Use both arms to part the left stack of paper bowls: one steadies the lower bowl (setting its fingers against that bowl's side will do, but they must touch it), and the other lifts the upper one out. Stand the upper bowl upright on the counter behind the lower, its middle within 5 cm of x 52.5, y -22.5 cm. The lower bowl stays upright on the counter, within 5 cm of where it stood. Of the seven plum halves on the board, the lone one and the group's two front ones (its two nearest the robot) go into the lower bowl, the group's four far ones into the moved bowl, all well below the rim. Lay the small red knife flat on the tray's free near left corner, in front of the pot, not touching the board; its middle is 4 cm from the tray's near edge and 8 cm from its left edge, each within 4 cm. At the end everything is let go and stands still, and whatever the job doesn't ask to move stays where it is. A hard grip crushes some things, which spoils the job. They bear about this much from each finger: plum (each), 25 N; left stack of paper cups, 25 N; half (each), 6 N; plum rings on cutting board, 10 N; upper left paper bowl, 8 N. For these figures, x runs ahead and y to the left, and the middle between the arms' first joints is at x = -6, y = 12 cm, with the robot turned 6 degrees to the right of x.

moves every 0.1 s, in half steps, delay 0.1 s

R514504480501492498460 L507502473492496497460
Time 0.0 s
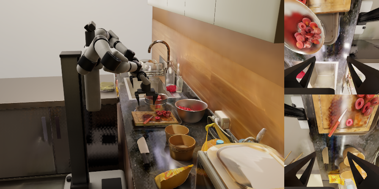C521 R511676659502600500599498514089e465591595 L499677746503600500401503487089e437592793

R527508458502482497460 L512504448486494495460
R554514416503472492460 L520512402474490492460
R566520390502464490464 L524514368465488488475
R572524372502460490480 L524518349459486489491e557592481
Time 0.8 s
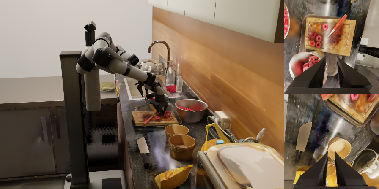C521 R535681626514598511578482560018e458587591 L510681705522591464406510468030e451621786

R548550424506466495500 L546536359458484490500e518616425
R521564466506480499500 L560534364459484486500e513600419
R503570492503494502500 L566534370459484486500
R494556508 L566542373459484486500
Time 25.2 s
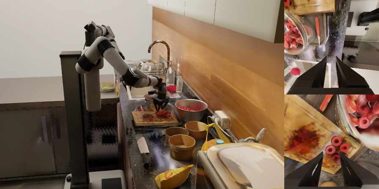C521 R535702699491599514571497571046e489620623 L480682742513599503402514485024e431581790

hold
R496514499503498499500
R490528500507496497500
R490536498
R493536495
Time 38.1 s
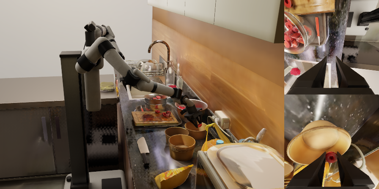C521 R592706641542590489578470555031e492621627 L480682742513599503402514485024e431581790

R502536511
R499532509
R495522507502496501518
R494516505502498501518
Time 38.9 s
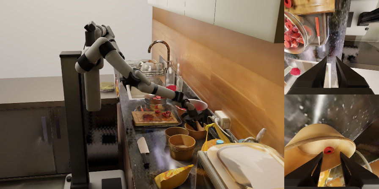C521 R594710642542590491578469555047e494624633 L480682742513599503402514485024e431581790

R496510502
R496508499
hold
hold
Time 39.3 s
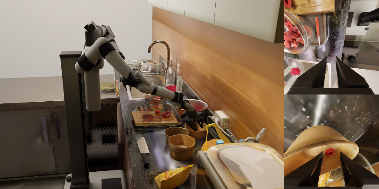C521 R593711642542590491577470555047e494624633 L480682742513599503402514485024e431581790

hold
R494474501
R488450504
R486416495
R491392482498504496500
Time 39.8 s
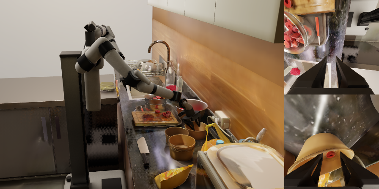C521 R589708646540591494577470557047e492621627 L480682742513599503402514485024e431581790

R482394490
R469408503
R442444542512508511500
R424472574525512517500
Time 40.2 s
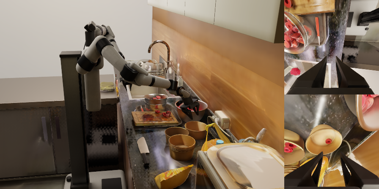C521 R584689647541591494578468554047e488611615 L480682742513599503402514485024e431581790

R409496595530512521500
R403508601530512523500
R402514602530512523500
R399518596530512523500
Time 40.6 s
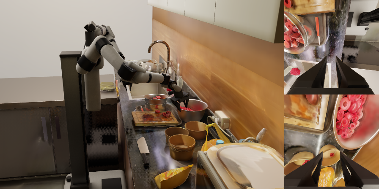C521 R567687668530595512586468541048e485609611 L480682742513599503402514485024e431581790

R398518602531512522500
R401514604531512522500
R403514605533512523500
R403514608533512523500
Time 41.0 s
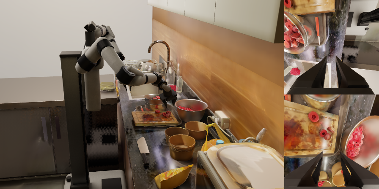C521 R548690688517594530593475526048e483615610 L480682742513599503402514485024e431581790

R409514603530510521500
R418510594529510518500
R447526566520508514500
R467544540510504510500
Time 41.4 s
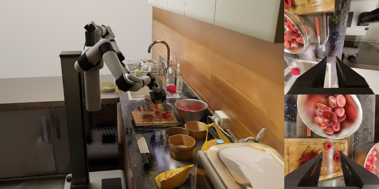C521 R531692707508587548597483515048e482625613 L480682742513599503402514485024e431581790

R490546518
R499540504
R504528501
R501522503
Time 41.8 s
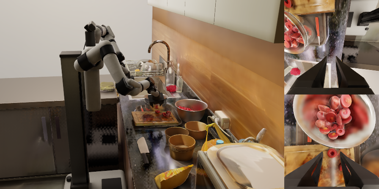C521 R529700710506586551598485513048e481631615 L480682742513599503402514485024e431581790

R499512504
R499506502
hold
hold
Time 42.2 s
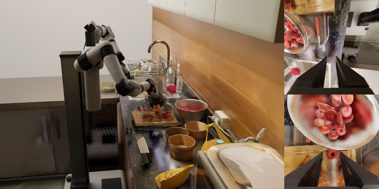C521 R530702711506586551598485513048e481632616 L480682742513599503402514485024e431581789

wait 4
R504514498499498509500
R511526495499496519500
R509532497499498516500
R509524501
R497516508
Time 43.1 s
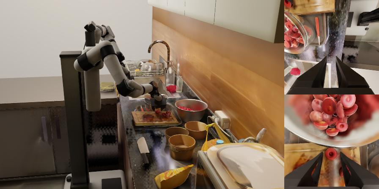C521 R532707710500587550599492514048e482633619 L480682742513599503402514485024e431581789

R496512502
R499506497500500500483
R500500500500500500483
R500500500500500500491
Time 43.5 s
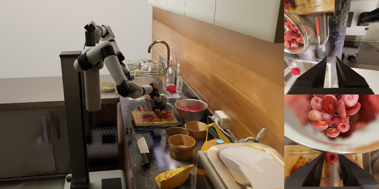C521 R531709710499586550599493514036e482635620 L480682742513599503402514485024e431581789

hold
R498492499
R498484499
R498466499
R498452499
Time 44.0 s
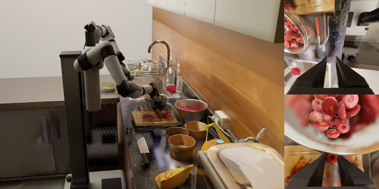C521 R530707711499586551599493514032e482634619 L480682742513599503402514485024e431581789

R503448499
R501456498
R499476497
R501490496
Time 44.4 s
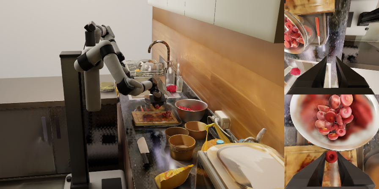C521 R530700711499586551599492515032e483631617 L480682742513599503402514485024e431581789

R499496497
R499496497
R499496497
R501496498
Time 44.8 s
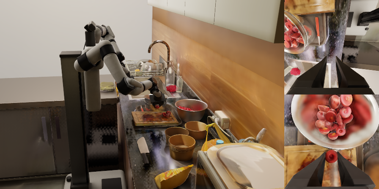C521 R530700711499586551599493514032e483631617 L480682742513599503402514485024e431581789

R502496501
hold
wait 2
R504486476497500501500
R511474452493500500500
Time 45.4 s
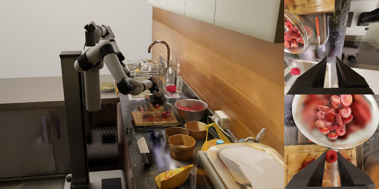C521 R530699710498586551599493515032e482629616 L480682742513599503402514485024e431581789

R528466403482502497500
R538466371478502497500
R543478350476502496500
R541492346476502496500
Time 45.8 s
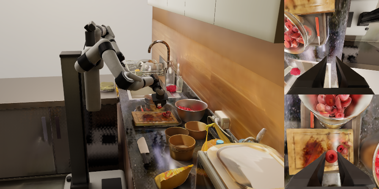C521 R535693688499592539599495515032e480618607 L480682742513599503402514485024e431581789

R538500346478502497500
R541502343478502497500
R543502340476502496500
R542500342476500496500
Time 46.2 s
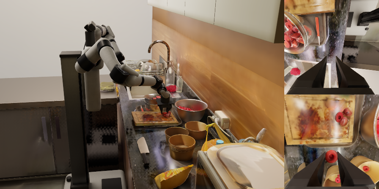C521 R541693663500596527599496516032e475609601 L480682742513599503402514485024e431581789

R540500348476500496500
R540502345475502497500
R530528372480502498500
R526552399484500499500
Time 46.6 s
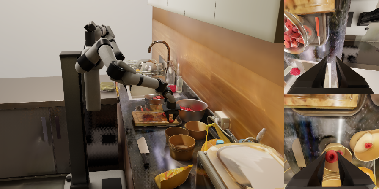C521 R549694633502599511599496516032e472604597 L480682742513599503402514485024e431581789

R509572448493500500500
R495584489
R494572508
R497556508
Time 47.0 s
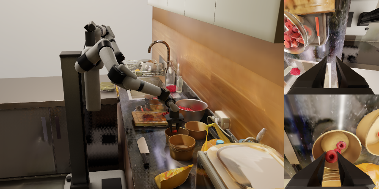C521 R551705623502600505599497515032e474609599 L480682742513599503402514485024e431581789

R503534499
R504526498
R502518497501498498512
R499512502500498500512
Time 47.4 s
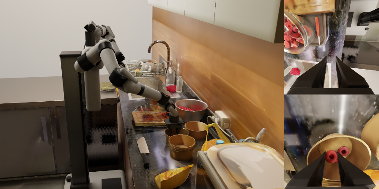C521 R551711623502600506599497516036e475614600 L480682742513599503402514485024e431581789

R500508500500500500508
R501506498
R501506496
R501504496
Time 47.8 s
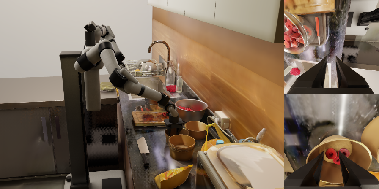C521 R551712624502600506599497517043e475614601 L480682742513599503402514485024e431581789

R498504496
R498504499
hold
hold
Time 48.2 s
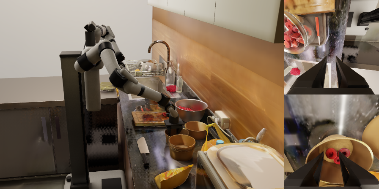C521 R551712623502600506599498516043e475614601 L480682742513599503402514485024e431581789

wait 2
R499474497
R499448497
R501410520502502497500
R503386541503504495500
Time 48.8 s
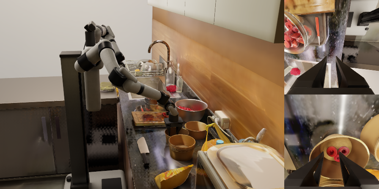C521 R550707624502600506599497516043e474612599 L480682742513599503402514485024e431581789

R499422592507508493500
R495468626508512491500
R484504657513512492500
R481506667515510493500
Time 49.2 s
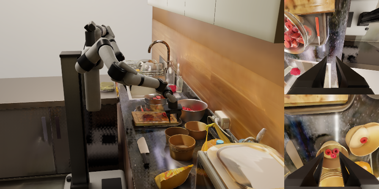C521 R551694640509599509599490507043e474606600 L480682742513599503402514485024e431581789

R488498657514512490500
R489498656514512490500
R481502660515512493500
R479504660515512493500
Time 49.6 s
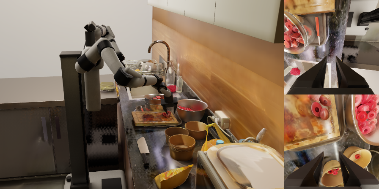C521 R551694669519597516598482495043e481616608 L480682742513599503402514485024e431581789

R483500651513510492500
R484500640512508494500
R490510605511506495500
R498526569508506496500
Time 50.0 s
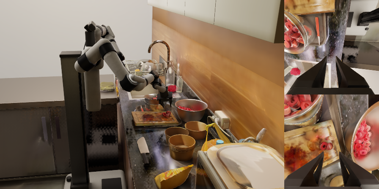C521 R547695698525594522596477487043e487628622 L480682742513599503402514485024e431581789

R503536531503506499500
R504538512
R505526506
R505518506
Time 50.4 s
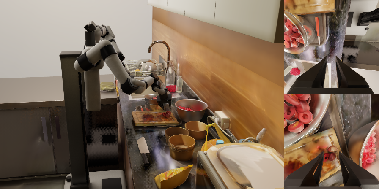C521 R548702703527594522596477483043e487634629 L480682742513599503402514485024e431581789

R503506507
R502500504
hold
hold
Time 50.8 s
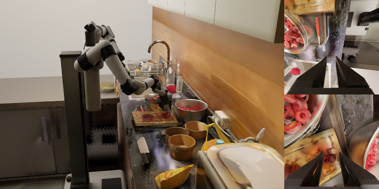C521 R549703704527594523596477483043e487635630 L480682742513599503402514485024e431581789

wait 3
R508510503
R514522505499500502500
R510530502
R503530502
R498522503
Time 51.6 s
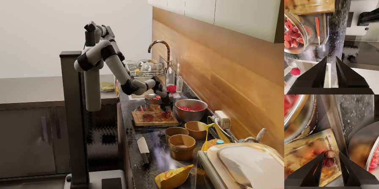C521 R551707704527594522596476483043e487636632 L480682742513599503402514485024e431581789

R497516501
R499506502502500501488
R499502502502500501488
R497502501499500502493
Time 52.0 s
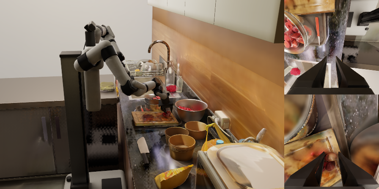C521 R552709704527594523596477483035e487637633 L480682742513599503402514485024e431581789

R497504501
R496494499
R496486499
R491468499
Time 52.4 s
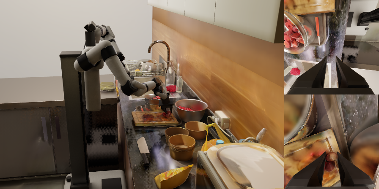C521 R552709705527594523596477483032e487637633 L480682742513599503402514485024e431581789

R489452502
R491452503
R492462502
R491482499
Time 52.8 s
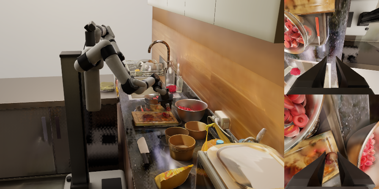C521 R550702705527593523595476482032e488635631 L480682742513599503402514485024e431581789

R494494498
R494500498
R494500498
hold
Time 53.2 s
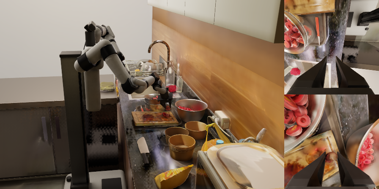C521 R550700705527594523596477482032e488634631 L480682742513599503402514485024e431581789

hold
hold
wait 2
R505478489498500499500
R510458475494502498500
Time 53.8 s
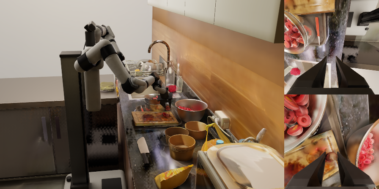C521 R549700705526594523596477483032e488633630 L480682742513599503402514485024e431581789

R525426447488502496500
R534410426484504499500
R553428396481504496500
R564460379479504495500
